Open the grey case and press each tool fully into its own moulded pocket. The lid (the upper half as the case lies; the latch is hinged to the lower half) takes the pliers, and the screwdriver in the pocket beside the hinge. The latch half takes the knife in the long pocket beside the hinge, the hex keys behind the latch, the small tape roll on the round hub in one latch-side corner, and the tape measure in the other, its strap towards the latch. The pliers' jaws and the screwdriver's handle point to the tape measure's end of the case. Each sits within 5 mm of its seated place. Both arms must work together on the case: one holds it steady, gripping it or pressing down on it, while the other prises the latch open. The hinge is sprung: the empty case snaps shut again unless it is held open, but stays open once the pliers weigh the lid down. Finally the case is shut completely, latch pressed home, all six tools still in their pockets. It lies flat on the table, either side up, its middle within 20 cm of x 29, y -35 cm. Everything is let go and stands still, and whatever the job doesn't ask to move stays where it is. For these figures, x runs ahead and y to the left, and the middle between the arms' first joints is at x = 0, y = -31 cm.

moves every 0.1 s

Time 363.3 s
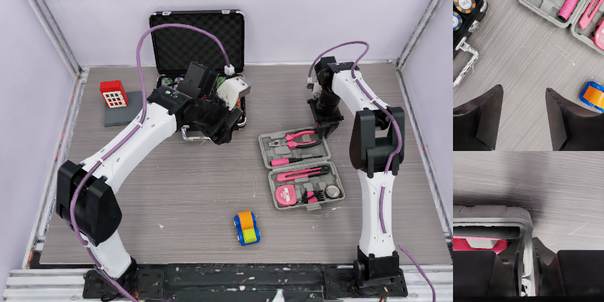C560 R566740400499600506598500518009 L494698379554578532561490421050

R499479506532500506491 L564503520498525485500
R499476514537500506491 L566504517497528484500
R499475520539500507491 L566506513497530484500
R500475518539500507491 L564508508495531485500
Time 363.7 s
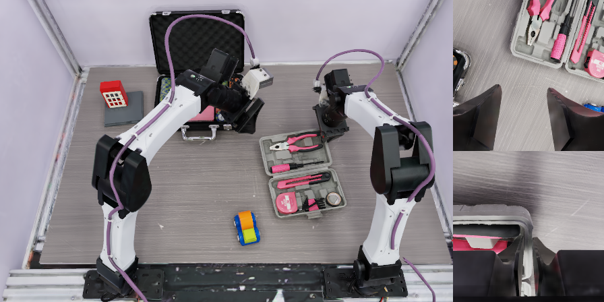C560 R565734395494594534598500518009 L511702388569571515541480411052

R501477516538500507491 L562510503494532486500
R502476513538501506491 L544505496495525489500
R504475511537501506491 L525501487496517493500
R505474507537501506491 L508497480496510497500
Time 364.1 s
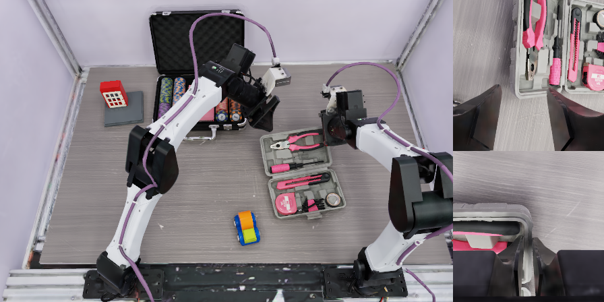C560 R565728393489577563598500518009 L523707391576565498521473406052

R506474504536501506491 L506489484499507497500
R506475501536501506491 L506488488500505497500
R507476498535501506491 L506488489500505497500
R507477496535501506491 L506488491500504497500
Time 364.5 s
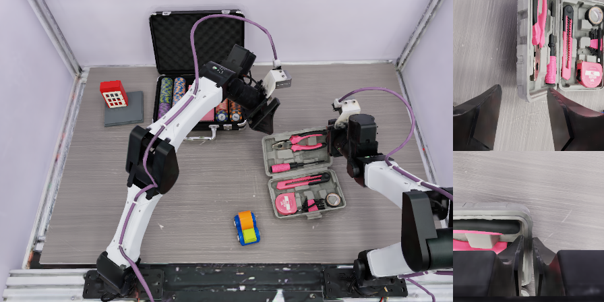C560 R566722390485552584598500518009 L524707389576564494517471406052

R507478495535501506491 L504489494501503498500
R506483499525501504491 L502491498
R506487503516501503491 L500495500
R505490506508501501491 L499496501
